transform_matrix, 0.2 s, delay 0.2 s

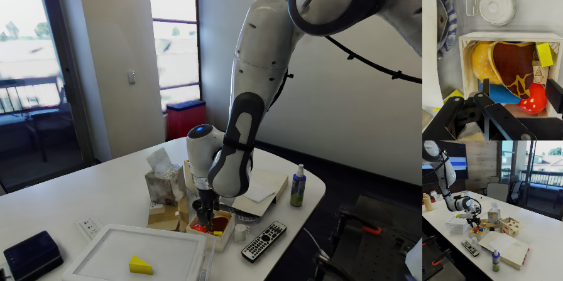R 562 43 96, 6 -20 -98, -25 94 -21, 67. Camera 149 530 629, 60 -71 -37, -77 -63 -3
matrix: -0.966 -0.252 0.062 0.562 -0.260 0.944 -0.203 0.043 -0.007 -0.212 -0.977 0.096; gripper: 0.067

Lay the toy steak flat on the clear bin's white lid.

matrix: -0.966 -0.253 0.060 0.563 -0.260 0.945 -0.201 0.045 -0.006 -0.209 -0.978 0.096
